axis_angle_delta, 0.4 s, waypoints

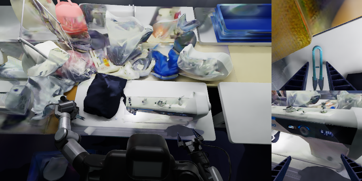R 240 -311 221, 92 27 -29, 28 -96 0, 103. L 378 547 13, 4 13 -99, 94 -35 -1, 37. Camera 61 6 1283, 41 3 -91, 3 -100 -2

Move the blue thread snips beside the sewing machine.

left position: 0.0 -0.2 0.0; rotation: -0.51 0.44 -0.74 0.2; gripper: 2.3
